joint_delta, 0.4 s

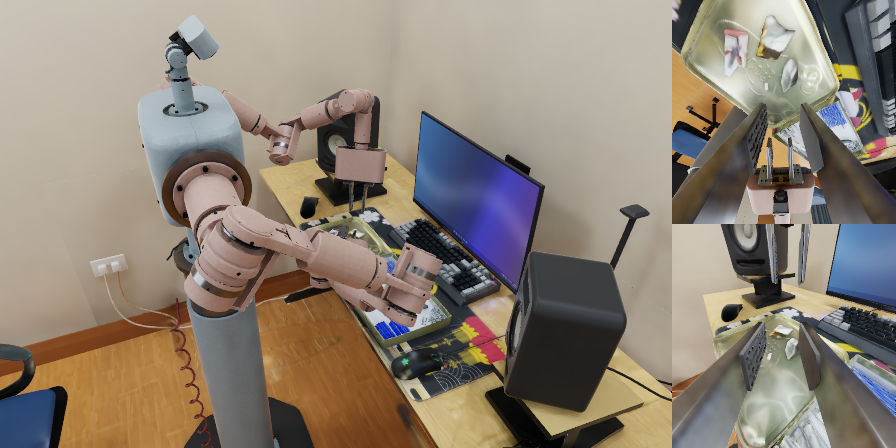R joints -34 85 -18 -98 -29 46 94, 402 72 117, 55 79 -26, 82 -57 -1, 30. L joints -141 -96 133 -78 -49 112 -112, 466 152 154, -15 -22 -96, 82 -58 1, 30. Camera -72 -994 953, 31 76 -56, 93 -38 0

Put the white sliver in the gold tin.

done
